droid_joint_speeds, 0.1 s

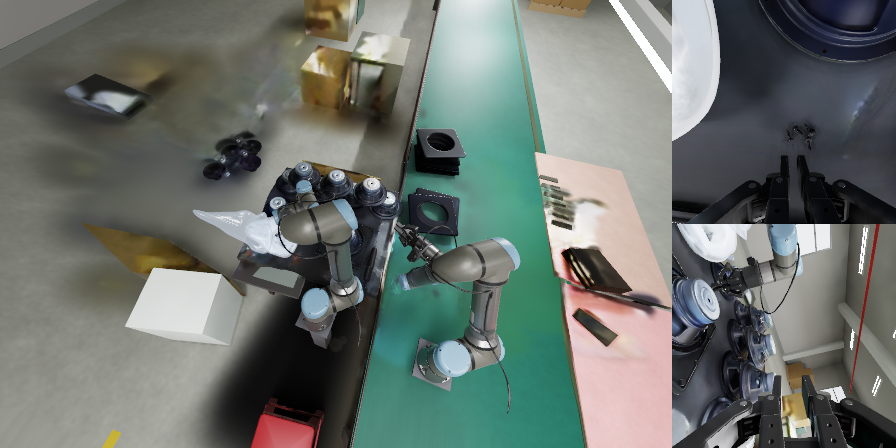R joints -54 -124 -131 74 117 -77, 475 52 249, 44 90 0, 22 -11 97, 23. L joints -46 -108 -116 -47 89 -57, 462 530 40, 0 0 -100, 98 18 0, 11. Camera -263 91 1304, 51 19 -84, 37 -93 1

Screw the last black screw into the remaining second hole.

[0.00, 0.00, 0.00, 0.00, 0.00, 0.00, 0.73, 0.00, -0.06, -0.02, 0.09, 0.00, 0.01, 0.86]
